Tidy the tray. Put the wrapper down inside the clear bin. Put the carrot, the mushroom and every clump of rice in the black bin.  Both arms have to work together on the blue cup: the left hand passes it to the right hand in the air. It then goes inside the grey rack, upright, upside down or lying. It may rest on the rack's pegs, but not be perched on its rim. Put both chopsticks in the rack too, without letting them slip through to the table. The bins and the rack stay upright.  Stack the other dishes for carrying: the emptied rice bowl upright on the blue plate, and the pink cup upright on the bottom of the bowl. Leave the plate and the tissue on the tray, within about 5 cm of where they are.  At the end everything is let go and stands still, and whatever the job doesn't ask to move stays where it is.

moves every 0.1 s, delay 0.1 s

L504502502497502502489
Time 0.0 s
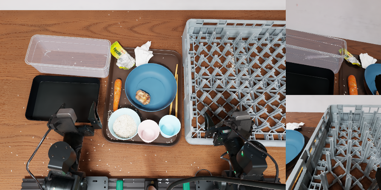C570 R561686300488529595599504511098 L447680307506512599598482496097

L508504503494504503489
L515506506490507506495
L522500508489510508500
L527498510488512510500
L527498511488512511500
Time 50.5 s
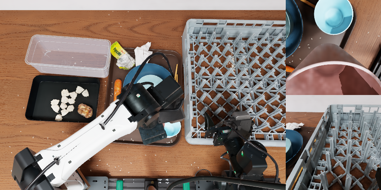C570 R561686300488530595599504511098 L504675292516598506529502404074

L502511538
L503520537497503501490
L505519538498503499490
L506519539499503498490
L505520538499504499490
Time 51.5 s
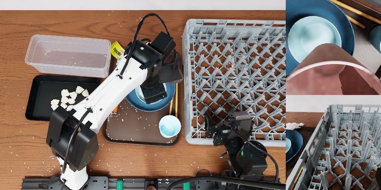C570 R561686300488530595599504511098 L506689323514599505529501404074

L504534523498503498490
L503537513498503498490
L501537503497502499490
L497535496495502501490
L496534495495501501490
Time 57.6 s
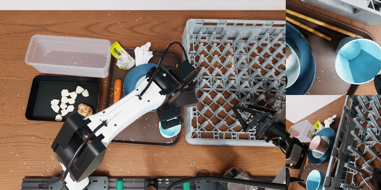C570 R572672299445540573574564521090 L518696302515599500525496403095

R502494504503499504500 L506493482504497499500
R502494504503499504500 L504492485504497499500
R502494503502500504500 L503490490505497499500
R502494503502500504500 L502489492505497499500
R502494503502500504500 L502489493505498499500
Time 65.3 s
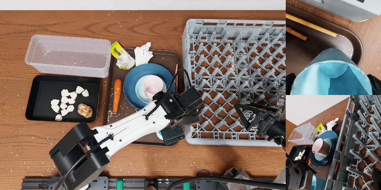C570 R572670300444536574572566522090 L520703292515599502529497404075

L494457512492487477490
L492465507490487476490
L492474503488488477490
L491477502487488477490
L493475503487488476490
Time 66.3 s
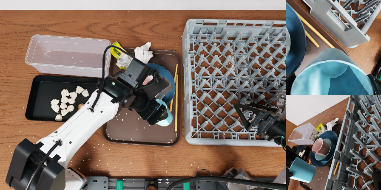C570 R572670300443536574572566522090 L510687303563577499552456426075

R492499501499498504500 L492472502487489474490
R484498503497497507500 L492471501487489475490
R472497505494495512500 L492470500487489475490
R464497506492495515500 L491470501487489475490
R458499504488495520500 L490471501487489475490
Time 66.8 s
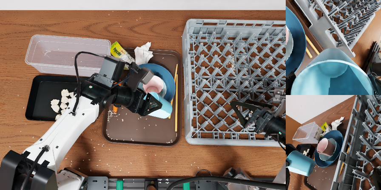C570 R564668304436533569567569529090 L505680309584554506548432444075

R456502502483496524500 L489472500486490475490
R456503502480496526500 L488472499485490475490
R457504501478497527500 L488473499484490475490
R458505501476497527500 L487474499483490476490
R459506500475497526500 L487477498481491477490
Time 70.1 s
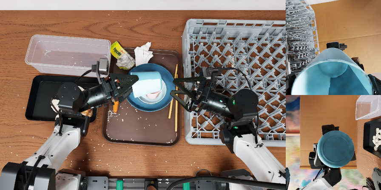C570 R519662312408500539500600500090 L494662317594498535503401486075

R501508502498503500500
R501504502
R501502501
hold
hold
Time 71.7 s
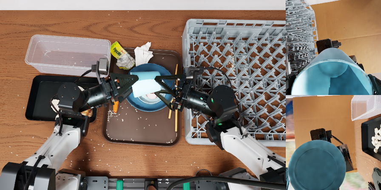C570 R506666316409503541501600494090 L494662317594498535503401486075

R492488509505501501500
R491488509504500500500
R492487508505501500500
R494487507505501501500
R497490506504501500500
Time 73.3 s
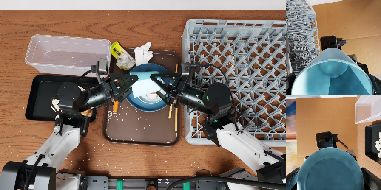C570 R504664318409501542500600497063 L493663318594499535504401487075

R499496502 L501497499
R499497502 L501497499
R499497502 L501497499
R499497502 L500497499
R499497502 L500497499
R499497502 L500497499
R499497502 L500497499
R499497502 L500497499
R499497502 L500497499
R499497502 L500497499
R499497502 L500497499
R500497501 L501497499
R500497501 L501497499
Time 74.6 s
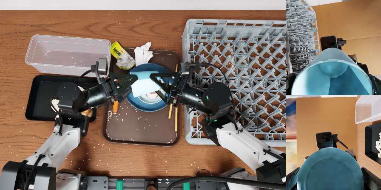C570 R503663318409501541500600498063 L493663318593498536504401486075

R500497501 L500497499
R500497501 L500498500
R500497501 L500498500
R500498501 L500498499
R500498501
hold
R500498501
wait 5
L501500500499501500523
L501500500499501500523
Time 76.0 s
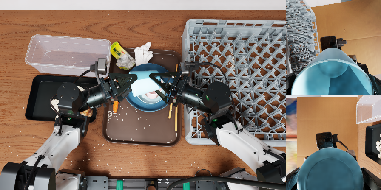C570 R503663318409501541500600499063 L493662318593498536504401485078

L501500500500501500519
hold
R500500498
R500500498
R511500500 L490500499501500499500
R521500502 L480500497503500498500
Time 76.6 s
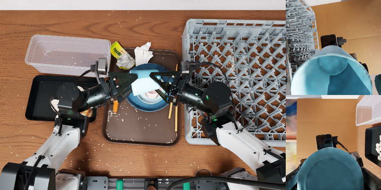C570 R504663319410501543501600500063 L493661317594497535503401483096

R534501503499499497490 L473508495502500501500
R541504501498498494490 L471518493500499505500
R542499498502497493490 L471523490500500507500
R540493494507495489490 L480525489502500513500
R539494492509494484490 L488528490503500518500
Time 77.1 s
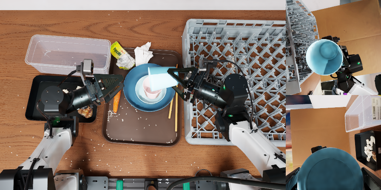C570 R521668323413514547509599488063 L481665317592503538508401488097

R529491491513494486490 L495515493512501517500
R528488492518493483490 L494507500521500521460
R531493493515494479490 L493515502516499524460
R537495496517495476490 L491522504515497528470
R539494500521495474490 L490522507518497530487
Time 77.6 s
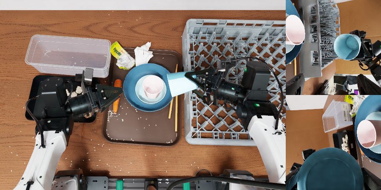C570 R535670320418536543533593484063 L479675312590525536530405491051

R541500503519496472490 L489525508517497531494
R542506504516497471490 L490528507513497532500
R544509505514497470490 L490530506510496532500
R545509505511498471490 L489530506508496532500
R545510504509499471490 L487531506506495531500
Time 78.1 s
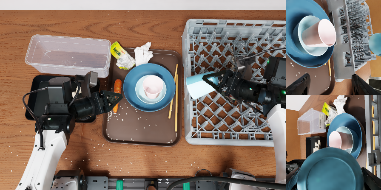C570 R552672320434558548564577495063 L477684312575550542561423482045

R546511503508500471490 L485531506505494531500
R546512502506500472490 L484531505504494531500
R547512501504501472490 L484532504503493531500
R547513501503501473490 L483534503502493532500
R547512500502502473490 L481536501501492532500
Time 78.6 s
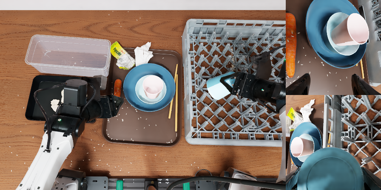C570 R569675321460575553588548499063 L476693313553570548584450480045

R546512499502502474490 L479538500500492531500
R543510500502503475490 L478539498498492529500
R534507500502502481490 L479535497498493524500
R528508498501502484490 L481528497498494519500
R525508497501502487490 L484523497498495515500
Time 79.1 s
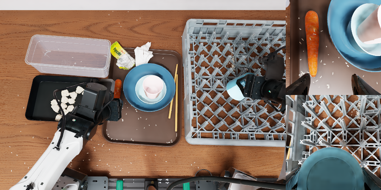C570 R585678322486582555598517498063 L473701313528580552596476484045

R521509496500502489490 L487521496498496512500
R517510494499502492490 L489520496497497510500
R513511493499502494490 L490519495497497509500
R510510493500502496490 L491518495497498508500
R508510493500502497490 L491516494497498506500
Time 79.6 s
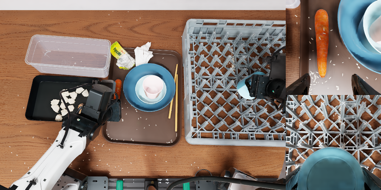C570 R591679322496583556600506498063 L472703314523581553597483486045

R508508493500502497490 L491515494497498505500
R509507494500502496490 L492515494496498505500
R509507494500502496490 L492515494496498505500
R506507494500502498490 L493514494497499505500
R503507493 L493514494497499504500
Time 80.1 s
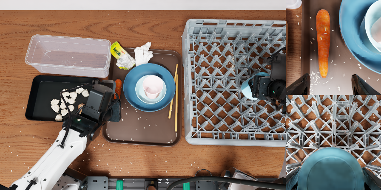C570 R594680322502583556600499497063 L472703314522582554598483486045

R501506493 L493515494496499504500
R500506494 L493515494496499504500
R500506494 L493514494496499504500
R500506494 L493514494496499504500
R500506494 L493515494496499504500
R500505494 L493514494496499504500
R500505494 L493514494496499504500
R499504496 L493514494496499504500
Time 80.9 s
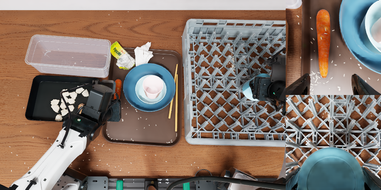C570 R595681321503583556600499497063 L472703314522582554598483486045

R499503497 L493514494496499504500
R498504497 L493514494496499504500
R498503497 L494513494497499504500
R499503497 L495510496498499503500
R499503497 L496505498
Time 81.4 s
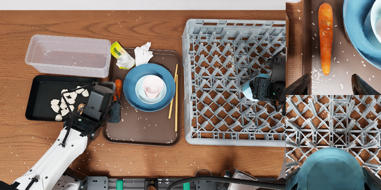C570 R595681321503583556600499497063 L470706313520584551598485487045

R498503497 L498503499
R498503497 L498502499
R498503497 L498502499
R498503497 L498502500
R499503497 L498502499
R498503497 L499502499
R498503497 L499502499
R498503497 L498502500
R499503497 L498502499
R498503497 L499502499
R499502497 L499502499
R499502498 L498502499
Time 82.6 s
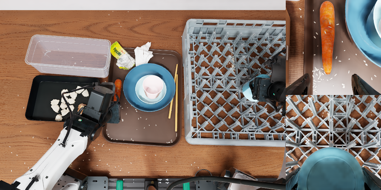C570 R595681321503583556600499496063 L470706313519584551598485487045

R499502498 L499502499
R498502498 L499502499
R498502498 L499502499
R499510499 L499509504
R499518499 L500517508
R498532498 L502527513
R498541497 L502532516
R497537496498501503490 L501527512
R497537495497501503490 L500523509
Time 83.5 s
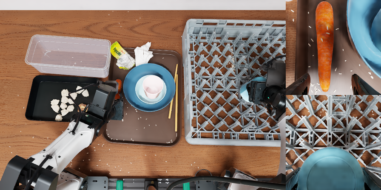C570 R595691321504582558600497496063 L472716318519584551598486487045

R498535497498501503490 L500518510
R497534496497501503490 L500517510
R497531494497501504490 L500515508
R497526495497501503490 L501511507
R497523495497501503490 L501508506
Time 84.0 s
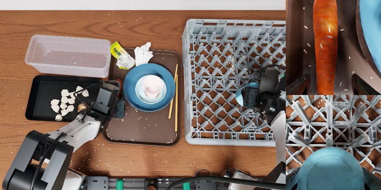C570 R595701321504581558600497496063 L473723321518584551598486487045

R497521495498501503490 L500505507
R497516495498501503490 L500503506
R497515495498501503490 L500501504
R497515496498501503490 L500501503
R497517496498501503490 L500501503
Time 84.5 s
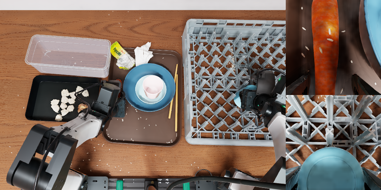C570 R595704321505581558600497496063 L473724322518584551598486487045

R497518495497501503490 L500501503
R497515495497501503490 L500501503
R497512496498501503490 L500501503500500500460
R498509497498501503490 L500501503500500500460
R498509496498501503490 L501499503500501500478
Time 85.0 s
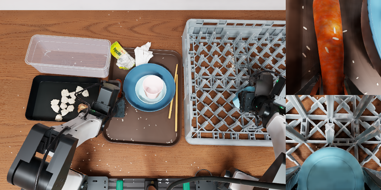C570 R595707321504582558600497496063 L473724322518584551598487488022

R498509496498501503490 L501499503500501500478
R498508496498501503490 L501499503500501500478
R498508496498501503490 L501499503
R498508496498501503490 L501499503
R498508496498501503490 L501499502
R498508496498501503490 L501499502
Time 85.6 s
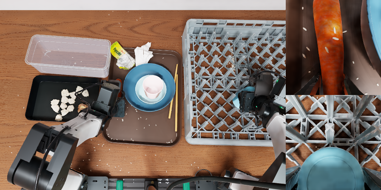C570 R595707321504582557600498496063 L473724323518584551598487487022

R497507497498501503490
R497505498
R498502499
R498502499
R498503499
R498502499
R498502499
R498502499
R498503499
R498502499
R498502499
R498503499
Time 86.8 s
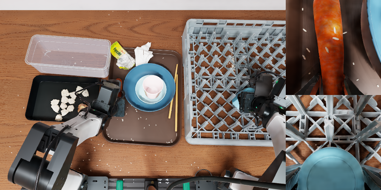C570 R595708320504583556600499495063 L473724323518584551598487487022

R498502499
R498503499
R498502499
R498503499
R498502499
R497502499
R498502499
R498502499
R498502499
R498502499500500502514 L500489498
R498503499500500502513 L499480495
R497495499500500501511 L498466493
R498487500 L499453497504500498490
R499479501 L501448500506500497490
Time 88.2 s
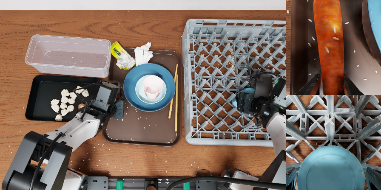C570 R594709319502584554600501495075 L471718319516587546599489488022

R501456505 L485452500506500497490
R502436508504499498500 L468458496504500498490
R501428513507500496500 L459473497503501500490
R497432513509500495500 L463484500503504500490
R492442507506500496500 L465493500502506500490
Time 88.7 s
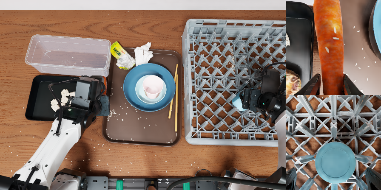C570 R593693318501585553600502494075 L457705318514586548599487493022

R493458506505500496500 L478496499502507500490
R483470504505501495468 L479495499502508500490
R471481499504502494468 L474496498502507500490
R462485495503503494485 L466496498502506501490
R475492492501505496500 L478495501503507501490
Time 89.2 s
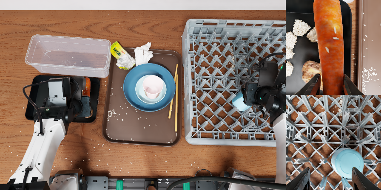C570 R582683319502582557600499498044 L442706316514587546599487494022

R477498490500507496500 L478497501502507501490
R473500489500507495500 L473500500500507500490
R465500488500506495500 L465501499500506500490
R478498491501507496500 L477500500501507500490
R480498491501509495500 L478499501502507501490
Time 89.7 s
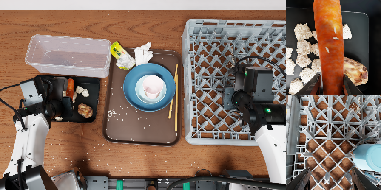C570 R567683316504583555600497497044 L428706316514588545599488493022

R475498490501508495500 L474500501501507500490
R468497489502507495500 L466502500501505501490
R480496493503508495500 L476502501501506501490
R481496494503509495500 L487510501502506500490
R476496495503509495500 L493519502502506500490
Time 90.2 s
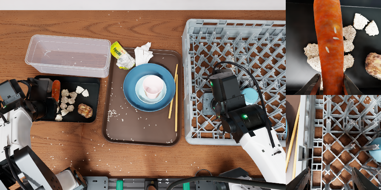C570 R554685311509584553600493495044 L416708315514589543599489491022

R467494495504508495500 L493527501502504499490
R477488501506508497500 L499524496500504498490
R476484503508509497500 L505523492498503497490
R471484502508508497500 L507519495500503498490
R462486500508507497500 L507520496500502498490
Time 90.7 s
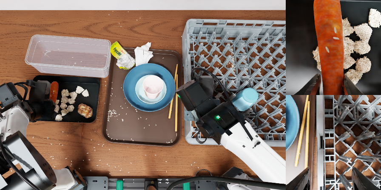C570 R538688307516585550599486493044 L412716317514588545599491488022

R473486502508507498500 L509517494499502497490
R477496504508507499500 L509512493499502497490
R478506504508506499500 L508508494499501497490
R475514503507505499500 L507507495
R483518503507504500500 L507507495
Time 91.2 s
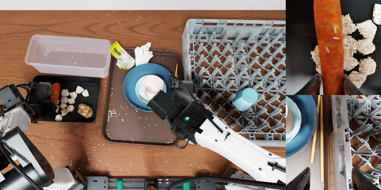C570 R528692306520584551598484489044 L412718317514589544599490488022

R494520504506503499500 L507506495
R502520502505502498500 L507506496
R503518501504501497500 L507506496
R503513501504500497500 L507506496
R502508502504500497500 L507506496
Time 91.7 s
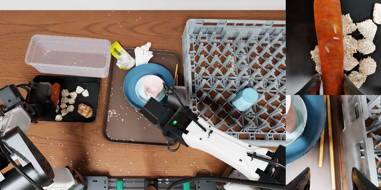C570 R527702306520583552598486485044 L412718317514589544599490488022

R501506502504500497500 L507506496
R501505502504500497500 L507505496
R501506501503499497500 L505503497
R501505501503499497500 L503501499
R501505502503499497500
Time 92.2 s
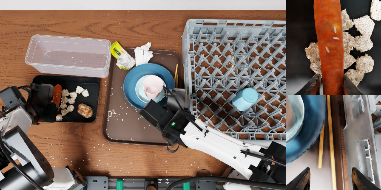C570 R527706306520583552598486485044 L414719316516589543598488487022

R501504502503499497500
R501502501503499497500
R501499501503499497500
R501497502504499497500
R500497502504499497500
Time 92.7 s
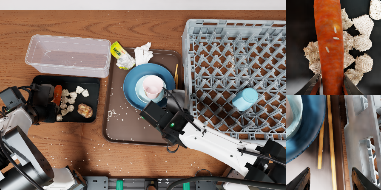C570 R527708306520583552598485485044 L414719315517588543598488487022

R500497502504499497500
R501497502503499497500
R501497502503499497500
R501497502504499497500
R501497502504499497500
R501497502503499497500
R500496502503499497500
R500496502504499497500
R500496503504499497500
R500496503504499497500
R500496503504499497500
R500496503504499498500
R500496503504499498500
R501496502503499498500
R501497501502499497500
R501497501502499498500
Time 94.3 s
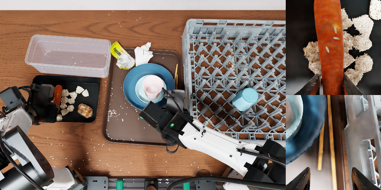C570 R527707306521582553598485485044 L414719315517588543598488487022

R501497501502499498500
R501497501502499498500
R501497501502499498500
R501497501502499498500
R500497500
R500498500
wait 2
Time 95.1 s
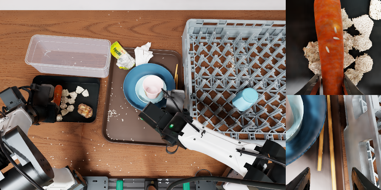C570 R527707306521581554598484485044 L414719315517588543598488487022

hold
R500507501504500500500 L499499500500500501514
R500515501507500501500 L499499500500500501513
R502528503508501501500 L500490500500500500511
R505537505507502500500 L500480501
R507529503503502498500 L499480502
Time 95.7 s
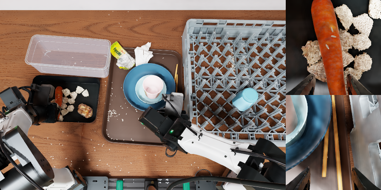C570 R526716308519576562598489484044 L415718314518589541598486488034

R508521502501501497500 L504471513504496503500
R504515505 L514467516504493502500
R505515505 L517465515503491501500
R506515503 L520472517503486501500
R506513504 L524480519502482501500
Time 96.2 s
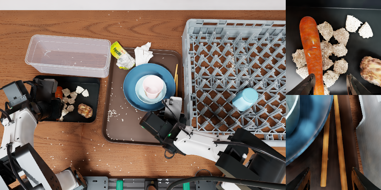C570 R526722309519575564598489484044 L422708318516587547599487490034

R506513505 L529485520502479501500
R506510504 L516494510499480500500
R505507502 L515499507498478500515
R506505501 L518499510499478501515
R506504501 L527497514501477501507
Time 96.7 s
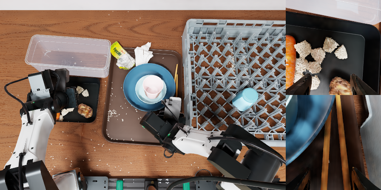C570 R526724310518575564598489485044 L437704325510585552599486504048

R506504501 L514497510501480502500
R506504501498502499491 L512496511501478502500
R506504501498502499491 L516495515502477502500
R506504501498501499495 L525493521503476502500
R505503501 L512492519503479503500
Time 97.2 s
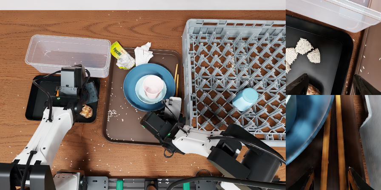C570 R526725310519575564598489484035 L451704329502585553597485520048

R505503501498501499491 L511490520504478503500
R504504500499501500492 L516490522505478503500
R504503500 L526490524505477503500
R504503500 L514492518504480503500
R504503500498501500491 L513492518505479503500
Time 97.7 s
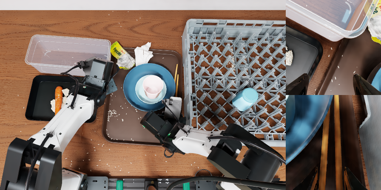C570 R526725310519575564598489484027 L463702335493584554592484537048

R504503500498501500491 L517491520505478503500
R504503500 L527490523506478503500
R504503500 L517491519506481503500
R503503500499501500492 L513492518507482503500
R504503500498501500492 L510493517506483504500
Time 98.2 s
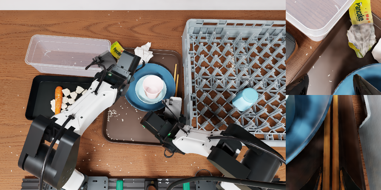C570 R527725310519574564598488484015 L473701341482583553583484553048

R504503500 L513495517506485504500
R503503501 L511495515506486504500
R503503500 L507495514506488504500
R503503500499501500507 L505495513505489504500
R503503501499501500490 L502498511504491504500
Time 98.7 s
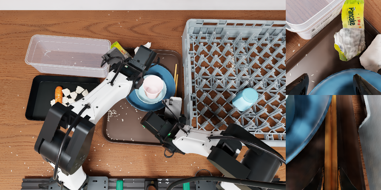C570 R527725310519574564598488484014 L480700345476581553576482563048

R503503500 L502500510504493504500
R503503500 L501502509504494504500
R503503500 L501503509503494505500
R503503500 L500502510503495505500
R503503500 L499500508503495505500
